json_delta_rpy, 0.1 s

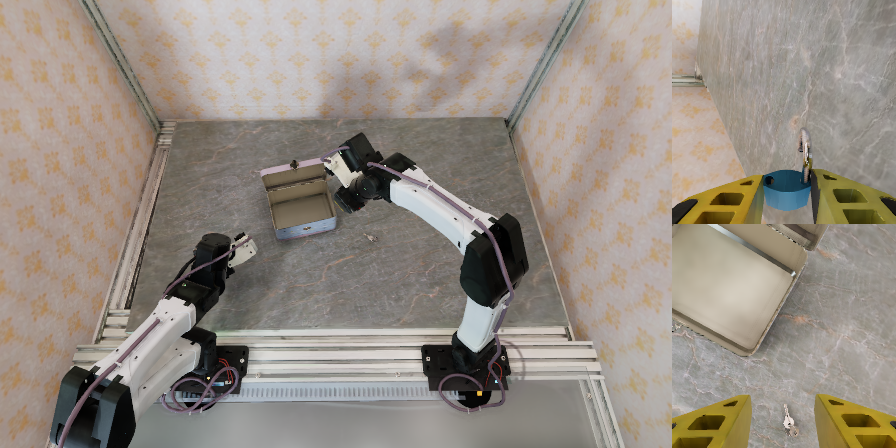R 360 -36 162, 40 26 -88, 69 -71 10, 30. L 260 294 89, 78 20 -59, -49 -38 -78, 23. Camera -169 3 955, 49 -1 -87, -1 -100 0

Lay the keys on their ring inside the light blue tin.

{"right": {"position": {"x": -1.3, "y": -7.4, "z": -8.8}, "rotation": {"roll": -0.6, "pitch": 1.0, "yaw": 1.9}, "grip": 0.28}, "left": {"grip": 0.13}}
